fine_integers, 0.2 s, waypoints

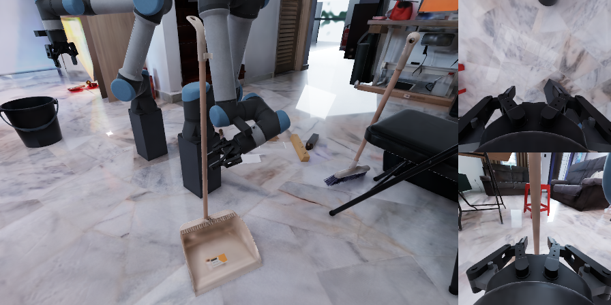R -168 -524 349, -85 38 -37, 38 92 7, 47. L -286 393 570, 1 -4 -100, 90 44 0, 85. Camera -615 -1039 770, 62 60 -49, 69 -72 0
-16842,-52448,34941,-3285,-19375,-3273,4689,-28645,39290,57013,16488,26376,-379,8495

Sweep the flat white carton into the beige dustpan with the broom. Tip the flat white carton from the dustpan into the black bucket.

-8698,-55164,35477,-2975,-19848,-2842,4673,-31786,29521,53136,10779,29546,-258,7500
